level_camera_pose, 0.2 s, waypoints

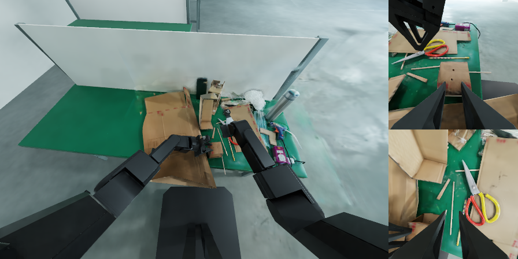R 178 590 331, -11 91 40, 97 0 26, 26. L 89 618 242, 86 51 9, 10 1 -100, 29. Base. Camera 701, 0 86 50, 100 0 0
R544648333489591540597500526026 L522654310586551509510501400029 B500500500

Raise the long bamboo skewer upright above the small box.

R545650331490593537597500525027
